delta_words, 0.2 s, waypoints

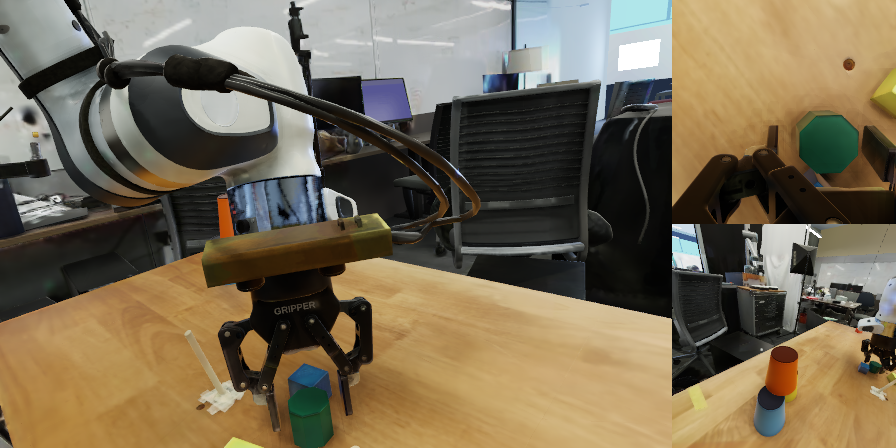R -54 268 313, 5 97 -25, -98 0 -19, 64. Camera 291, -3 27 96, 99 12 0

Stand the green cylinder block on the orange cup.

R left 1 tipaway 0 close 4
